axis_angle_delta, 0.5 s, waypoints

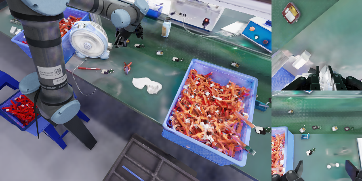R 373 -535 409, 46 0 -89, 2 -100 1, 88. L 499 436 90, -12 50 -86, -58 -74 -35, 21. Camera -88 -82 698, 48 30 -82, 54 -84 0

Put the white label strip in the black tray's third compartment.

left position: 4.0 4.5 -1.9; rotation: 0.18 0.78 -0.60 44.3; gripper: 2.2
